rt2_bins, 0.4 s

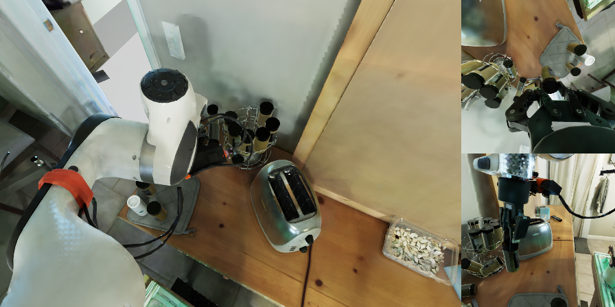R 419 290 244, 12 19 -97, -80 60 2, 43. Camera 197 7 853, 41 25 -88, 51 -86 0

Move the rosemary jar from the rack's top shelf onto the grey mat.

0 95 132 94 127 128 134 244
